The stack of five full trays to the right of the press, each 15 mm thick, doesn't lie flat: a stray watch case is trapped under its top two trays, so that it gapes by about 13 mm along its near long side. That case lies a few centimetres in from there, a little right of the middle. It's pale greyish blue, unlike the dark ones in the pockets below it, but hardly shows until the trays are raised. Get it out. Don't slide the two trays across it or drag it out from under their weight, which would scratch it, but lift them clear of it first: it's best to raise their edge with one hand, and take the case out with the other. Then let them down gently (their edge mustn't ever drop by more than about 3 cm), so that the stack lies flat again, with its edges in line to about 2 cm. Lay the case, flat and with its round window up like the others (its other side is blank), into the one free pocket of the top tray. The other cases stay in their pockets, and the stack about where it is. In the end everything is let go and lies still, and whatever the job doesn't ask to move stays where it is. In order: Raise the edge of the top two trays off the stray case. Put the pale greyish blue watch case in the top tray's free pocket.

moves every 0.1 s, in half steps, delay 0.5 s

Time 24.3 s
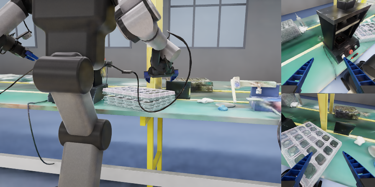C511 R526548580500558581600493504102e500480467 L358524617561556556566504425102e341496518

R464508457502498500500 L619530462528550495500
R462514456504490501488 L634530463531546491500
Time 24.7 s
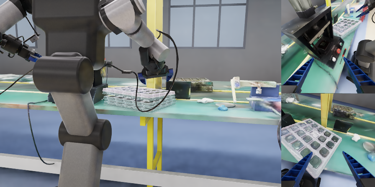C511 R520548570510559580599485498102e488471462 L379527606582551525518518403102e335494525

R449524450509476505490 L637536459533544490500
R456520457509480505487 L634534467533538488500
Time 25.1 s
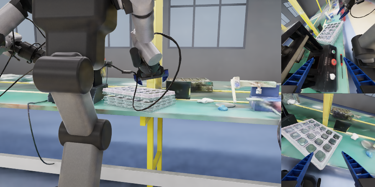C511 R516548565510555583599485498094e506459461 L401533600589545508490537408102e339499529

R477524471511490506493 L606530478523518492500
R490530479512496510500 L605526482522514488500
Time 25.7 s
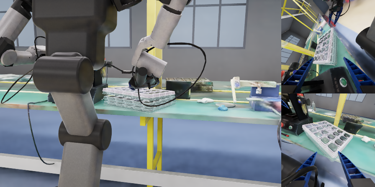C511 R503554552490543590598490516068e529460471 L443545590593536488465570438102e350510541

R504520497505502505500 L547510492509506494500e514506524
R504508499 L524506496e497500519
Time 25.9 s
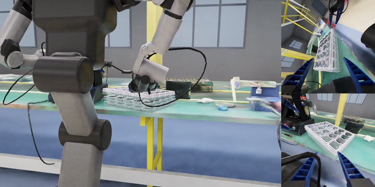C511 R503557550489538592599494515067e529466473 L453548589593533486465577446102e356513542

R500504500 L506502497
hold
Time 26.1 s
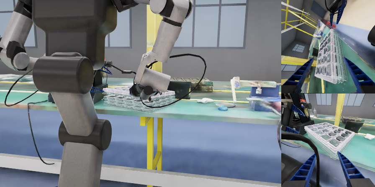C511 R504561549488532594599498513067e527471474 L463551588594531485466582454102e362516544

hold
hold
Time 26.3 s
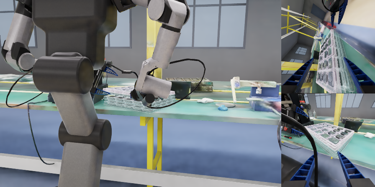C511 R505562549488531595599499512067e527474475 L468552587594530485467584457102e365517545

R498502500 L502506500508500499500
L504512501517500495500
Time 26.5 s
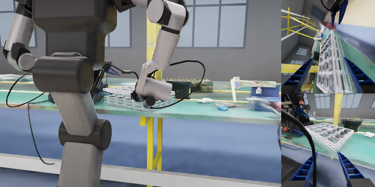C511 R505563549489530595599500512067e526476475 L469553587594529484467584458102e365517547

R500506500 L511518504523500494500
R500508500 L514520510527502493500e502500510
R500510500 L519514515517502495500e500500526
R500510500 L518510521506500499500
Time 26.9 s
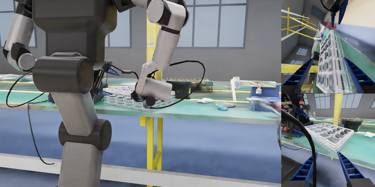C511 R505563549489530595599500512067e526476475 L469553587594530485467586461102e365517547

R498510500 L518500521
R498510500 L518496521
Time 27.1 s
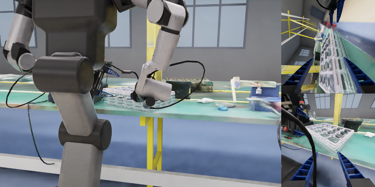C511 R505564549489530595599500512067e526476475 L470555588595529487469590470102e366517547

R500508500 L513486516e493498530
R500506502 L508476511e482494525
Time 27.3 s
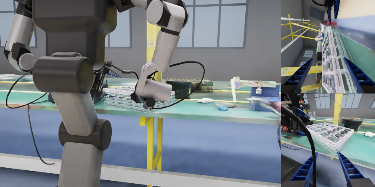C511 R505565549489530595599500512067e525477476 L472557589595528489470593476102e366517548

R499504506 L509458507
R498502511 L509448507
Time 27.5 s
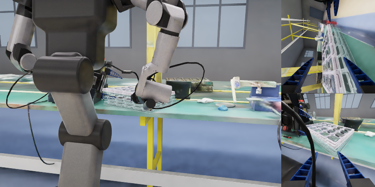C511 R505566549489530595599500512067e525478476 L474557591596528489471593477102e367517551

R497500521 L512442508
R497500529 L512444510
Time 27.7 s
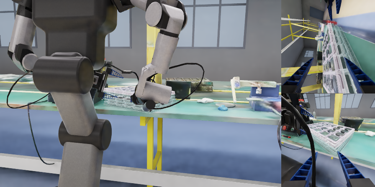C511 R505566549489530595599500512067e525479476 L475557593595528489470593476102e367517553

R499498533 L512446512
R499498533 L512446512
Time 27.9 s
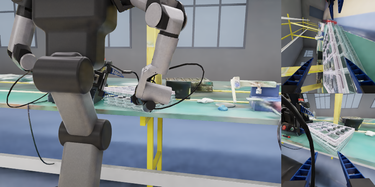C511 R505567549489529595599500512067e525479476 L475554594595529489470592476103e365516555

R500498526 L510458510
R501500518 L509470507
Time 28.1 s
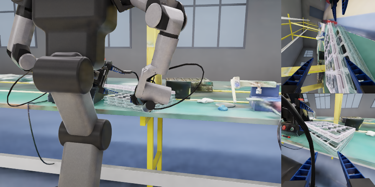C511 R504567551488530595599500512067e525479477 L476549594595529489470592476103e364516556

R501500508 L505484505e494496513
R503500504 L505488503e496496511
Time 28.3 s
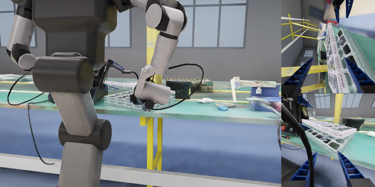C511 R504567554488530595599500512067e525480477 L476544595595528489470592476103e363516557

L502492502
L502492502
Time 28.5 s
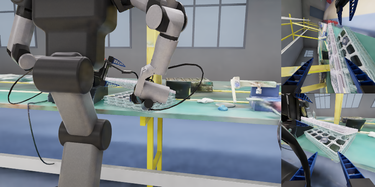C511 R503567557488530595599500512067e525480478 L477540596595528489470592476103e363516559

L502492502
L502492502
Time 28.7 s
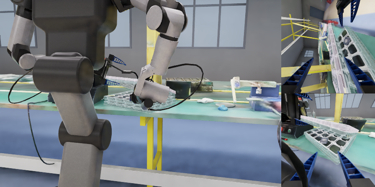C511 R503567557488529595599500512067e525480478 L478539597595528489470593477103e362515560

L502494502
L502496500
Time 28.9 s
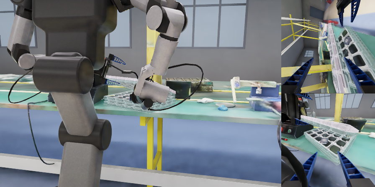C511 R503567557488529595599500512067e525480478 L478539597595528489470592477103e362515560

hold
hold
hold
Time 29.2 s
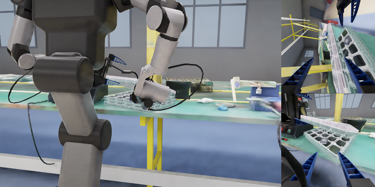C511 R504567558488529595599500512067e526480478 L478539597595528489470593477103e362515560

hold
R493500507498502498500
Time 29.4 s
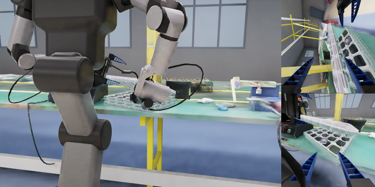C511 R504567558489529595599500512067e526480478 L478538597595528489470593477103e362515560

R487502516494506499500
R473500531486514502500
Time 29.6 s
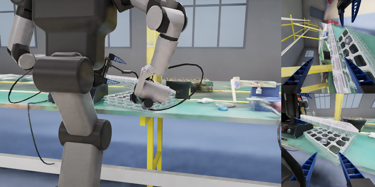C511 R504567558489530595599500512067e525480478 L478538597595528489471593477103e362515560

R463500543480520501500
R464496553480520501500
R475496555482518503500
R493498554486516502500
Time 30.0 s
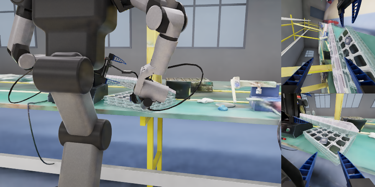C511 R503568559490532594599499510067e524480477 L478538597596528489471593477103e362515560

R505500552488512502500
R510500545494510501491
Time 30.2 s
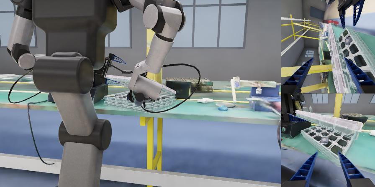C511 R499569563497540592600499504067e519480474 L478538597596528489471593477103e362515560

R512500536498508500491
R506504521498504500493
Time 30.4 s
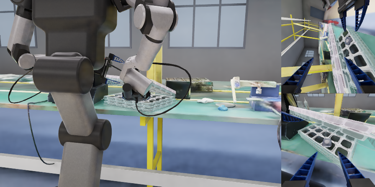C511 R496569569502547588600499499067e511481470 L478538597596527489471593477103e362515560

R506500513
R503500506500502500468
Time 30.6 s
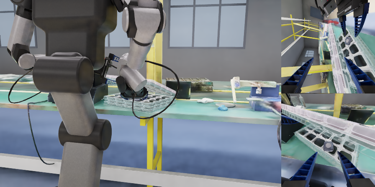C511 R495570574504552585600500496067e501483469 L478538597596527489471593477103e362515560

R500498502500500500470
R500498500500500500483
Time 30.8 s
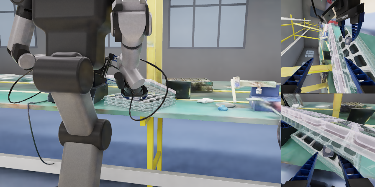C511 R496570577506553585600500494061e494485469 L478538597596527489471593477103e362515560

R500498500500500500489
R500500500500500500489
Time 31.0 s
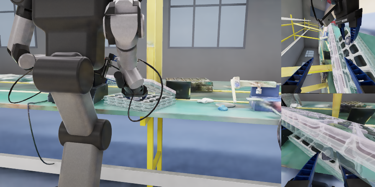C511 R497571579507553584600500493057e489486470 L478538597596527489471593477103e362515560

R500500500500500500489
R500498498
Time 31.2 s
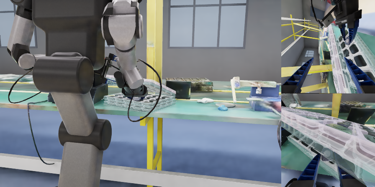C511 R497571580507553584600500492038e489487470 L478538597596527489471593477103e362515560

R500494498
R497490484
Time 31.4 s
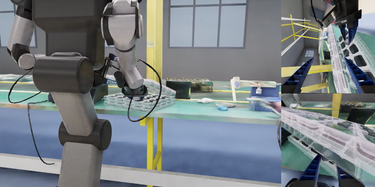C511 R497570580506553584600500492038e489487470 L478538597596527489471593477103e362515560

R497490470500496500490
R491488447500488500490e603454483
R487484433500482500490
R481480424498474500490
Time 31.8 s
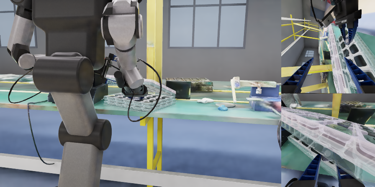C511 R497570579506553584600500493038e489486469 L478538597596527489471593477103e362515560

R483476422498470500490
R488482439498476500490
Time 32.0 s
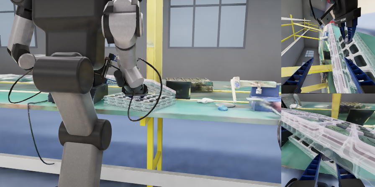C511 R497569578507553585600500492038e492484468 L478538597596527489471593477103e362515560

R491490457496484501490
R494494479498494500490
